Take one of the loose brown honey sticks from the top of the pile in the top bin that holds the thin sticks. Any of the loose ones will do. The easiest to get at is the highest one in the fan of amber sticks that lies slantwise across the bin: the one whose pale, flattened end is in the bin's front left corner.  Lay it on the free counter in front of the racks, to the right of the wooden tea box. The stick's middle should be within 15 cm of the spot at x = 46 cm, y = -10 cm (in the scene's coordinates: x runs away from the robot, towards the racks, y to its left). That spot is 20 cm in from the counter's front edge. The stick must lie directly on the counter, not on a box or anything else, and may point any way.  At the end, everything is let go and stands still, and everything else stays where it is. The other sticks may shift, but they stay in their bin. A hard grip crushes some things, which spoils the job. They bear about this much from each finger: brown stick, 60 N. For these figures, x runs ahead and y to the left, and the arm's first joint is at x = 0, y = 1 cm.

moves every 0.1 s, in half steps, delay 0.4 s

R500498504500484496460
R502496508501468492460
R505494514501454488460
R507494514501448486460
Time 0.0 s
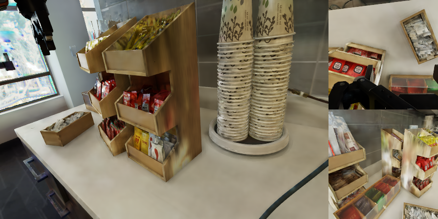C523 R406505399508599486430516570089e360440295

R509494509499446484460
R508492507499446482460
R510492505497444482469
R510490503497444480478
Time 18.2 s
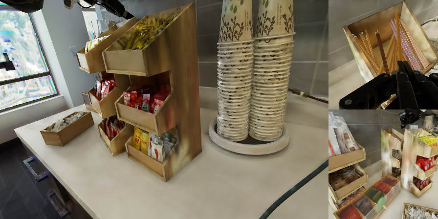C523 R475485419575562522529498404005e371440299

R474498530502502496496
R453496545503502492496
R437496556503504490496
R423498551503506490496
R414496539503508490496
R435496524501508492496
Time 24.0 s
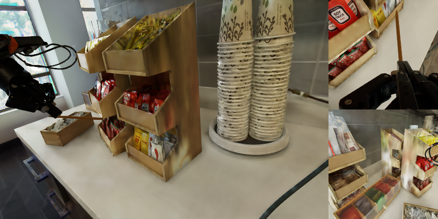C523 R425541356565576490484501401004e349454254

R514586505498500504496
R512578505e538460590
R510568505e539464586
R508554507
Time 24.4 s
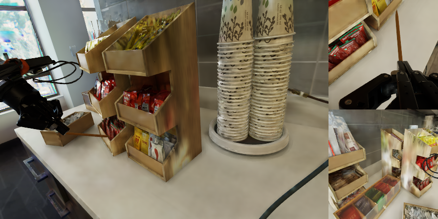C523 R426555356564577491485501401004e351449261

R508544507
R511536509
R513528509
R513522511
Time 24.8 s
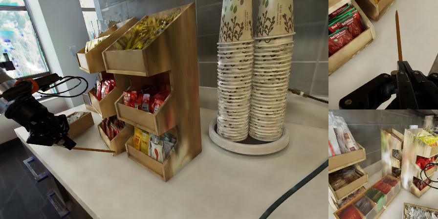C523 R426566355563577491485501401004e354445272

R513518513
R513516515
R513514515
R513512515
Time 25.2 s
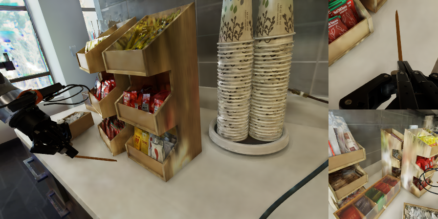C523 R426572355562578491485501401004e357442278

R513508517
R513502517
R513498517
R513494517
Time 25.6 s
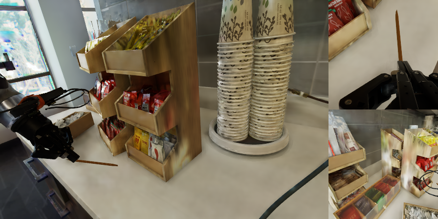C523 R426575354562578491485501401004e359441282

R513494515
R513494515
R511496513
R509498509
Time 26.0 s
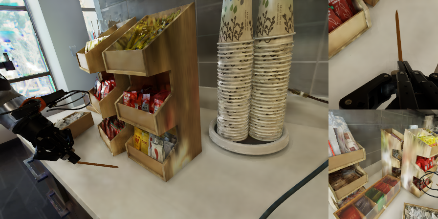C523 R426577354562578491484500401004e360441284

R504500506
hold
hold
R500498496
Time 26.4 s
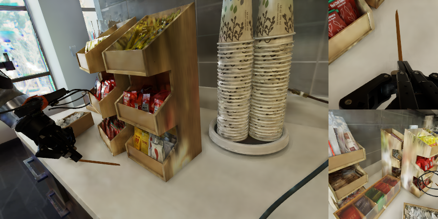C523 R427576356562578491484501401004e360441285

R500496496
R500496496
R500496496
R500496496
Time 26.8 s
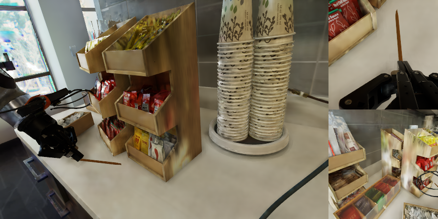C523 R428577357562578490485500401004e361440287

R500496496
R500496496
R500496496
R500496496
R500498496
R500498496
R498500496
R498502496
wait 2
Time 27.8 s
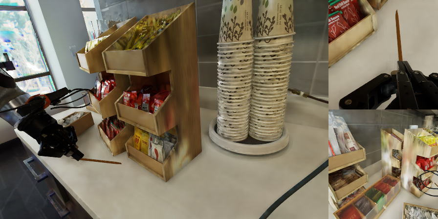C523 R428576357562578490484500401004e361440287

hold
hold
hold
R500500502500500500527
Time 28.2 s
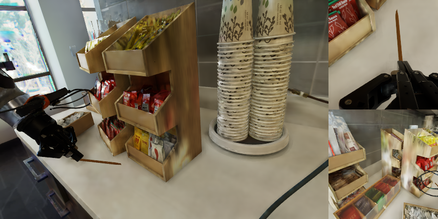C523 R428576356562578490484500401004e361440286

R500500502500500500527
R500500502500500500525
R500500502500500500516
R500500502500500500507
hold
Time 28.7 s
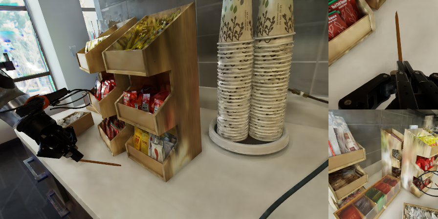C523 R428576356562578490484500401011e361440286

hold
hold
hold
hold
